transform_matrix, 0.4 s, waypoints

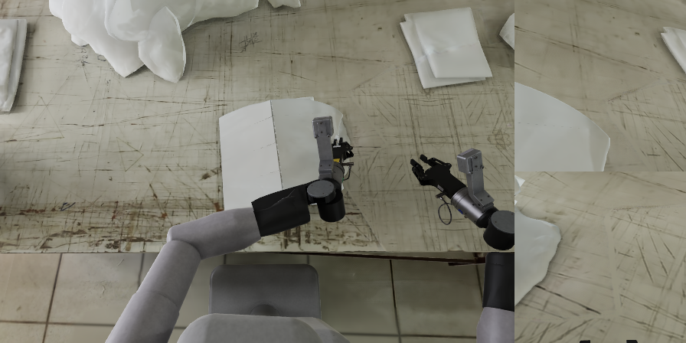R 466 -431 128, 79 38 -48, 42 -91 -1, 23. L 527 -214 125, 78 -29 -55, -8 -92 38, 8. Camera 157 -1 974, 32 2 -95, 0 -100 -2
right matrix: 0.437 0.422 0.794 0.466 0.192 -0.907 0.376 -0.431 0.879 -0.012 -0.477 0.128; gripper: 0.023
left matrix: 0.621 -0.077 0.780 0.527 0.251 -0.923 -0.291 -0.214 0.743 0.376 -0.554 0.125; gripper: 0.008

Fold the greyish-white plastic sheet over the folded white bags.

right matrix: 0.429 0.424 0.798 0.467 0.194 -0.906 0.377 -0.431 0.882 -0.006 -0.471 0.133; gripper: 0.024
left matrix: 0.612 -0.073 0.788 0.530 0.255 -0.924 -0.284 -0.211 0.749 0.375 -0.547 0.126; gripper: 0.000
